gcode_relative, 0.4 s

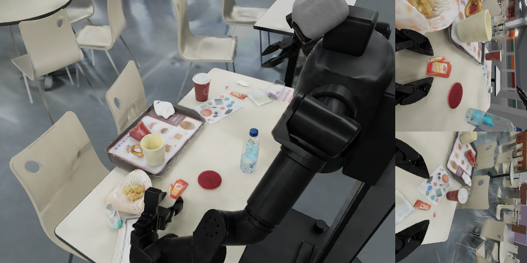R 374 -453 233, 76 29 -58, 36 -93 1, 92. L 400 230 8, 19 -89 -40, -98 -21 0, 51. Camera -26 755 967, 38 -62 -69, -86 -52 0

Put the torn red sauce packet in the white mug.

T2 G91 G1 X0.0 Y-0.8 Z0.7 A-0.1 B-0.2 C0.0 S45.9
